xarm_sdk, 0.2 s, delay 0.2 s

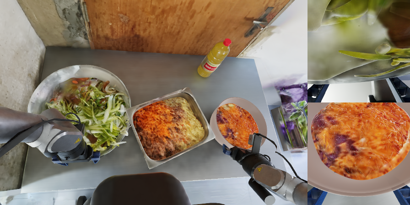R 229 -525 77, 49 -14 -86, -29 -96 -1, 101. L 200 160 84, -24 -1 -97, 2 -100 1, 101. Camera 151 -2 886, 35 -17 -92, -6 -99 16
right.set_servo_cartesian([229.3, -525.0, 76.6, -179.4, -31.0, -17.4])
right.set_gripper_position(850)
left.set_servo_cartesian([200.2, 160.1, 84.2, 179.6, 13.8, 1.2])
left.set_gripper_position(850)

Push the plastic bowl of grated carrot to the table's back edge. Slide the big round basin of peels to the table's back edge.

right.set_servo_cartesian([255.9, -536.8, 76.8, -179.6, -33.7, -17.3])
right.set_gripper_position(846)
left.set_servo_cartesian([215.6, 161.2, 83.5, 179.6, 12.7, 1.7])
